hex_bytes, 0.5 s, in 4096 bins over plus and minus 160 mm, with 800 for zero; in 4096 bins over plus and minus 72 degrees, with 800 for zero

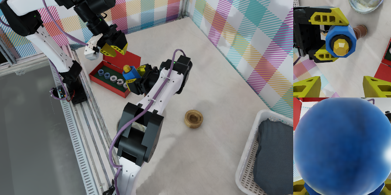R -51 636 514, -83 33 44, -48 -3 -88, 50. L -98 551 555, 51 82 -25, -75 57 34, 45. Camera 865, 0 83 56, 100 0 0

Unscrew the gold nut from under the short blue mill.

8008008008008008009667FC8078018027FD7FC842
